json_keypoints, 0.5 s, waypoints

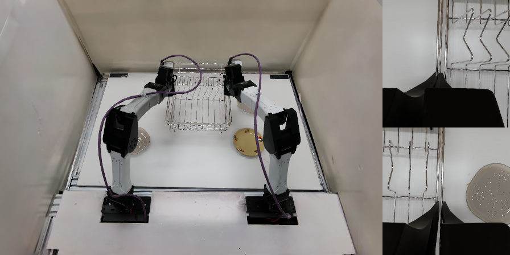R 528 -166 140, 77 -3 -64, -2 -100 3, 3. L 537 137 126, 77 -5 -63, -4 -100 3, 3. Camera -168 19 952, 51 1 -86, 0 -100 -1
{"right": {"points": [435.8, -161.6, 216.8, 528.5, -154.3, 140.1, 528.1, -177.2, 140.8]}, "left": {"points": [444.7, 142.8, 202.5, 536.8, 125.5, 126.6, 537.8, 148.1, 126.0]}}

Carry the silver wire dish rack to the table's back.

{"right": {"points": [444.0, -158.3, 191.5, 537.3, -148.6, 116.0, 537.3, -168.6, 116.1]}, "left": {"points": [446.6, 146.3, 189.4, 539.2, 134.4, 113.3, 539.6, 154.4, 113.3]}}
